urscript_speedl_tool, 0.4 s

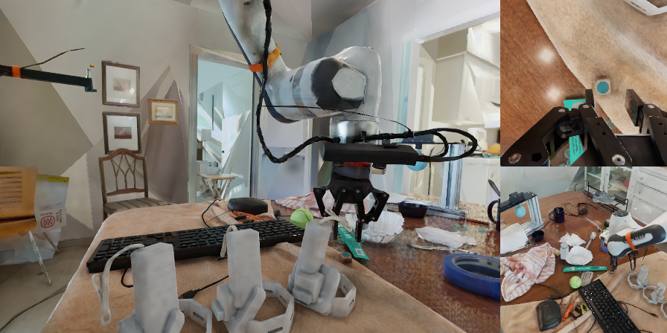R 194 163 481, -1 100 -1, -97 0 22, 38. Camera 228, 0 7 100, 100 -3 0

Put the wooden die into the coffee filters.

speedl(in_tool([-0.003, -0.004, 0.002, 0.00, 0.00, 0.00]), a=5)
rq_move(146)
